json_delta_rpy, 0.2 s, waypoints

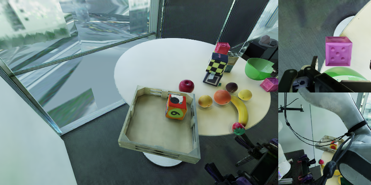R 369 -436 93, 1 1 -100, 47 88 1, 88. Camera 315 448 518, 58 -38 -72, -55 -84 0

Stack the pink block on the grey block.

{"arm": {"position": {"x": 2.7, "y": -5.0, "z": -0.2}, "rotation": {"roll": -0.2, "pitch": 0.3, "yaw": 0.1}}}
